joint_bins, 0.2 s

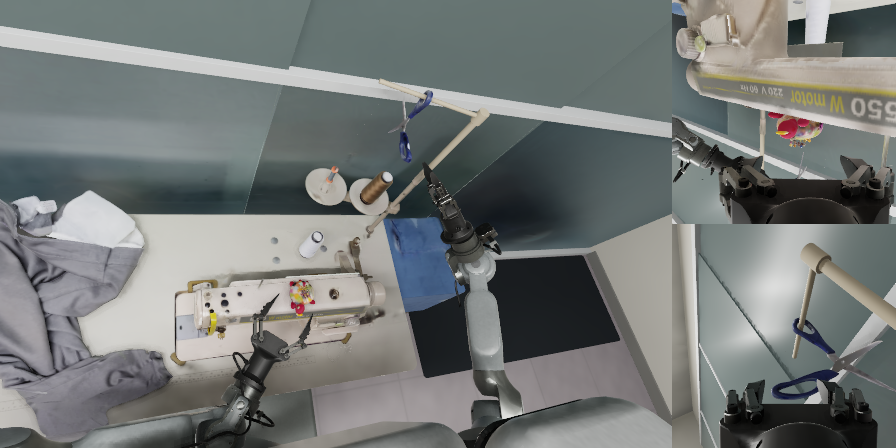R joints 122 -45 -140 88 93 -22 -52, 557 -306 500, 58 63 52, 79 -28 -55, 62. L joints 31 -41 72 -120 163 26 54, 338 -33 257, 79 -61 10, 61 79 -7, 89. Camera 154 213 1092, 39 -39 -84, -17 -92 35

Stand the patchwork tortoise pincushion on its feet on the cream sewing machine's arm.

128 128 128 128 128 128 128 181 135 140 133 119 130 145 128 254
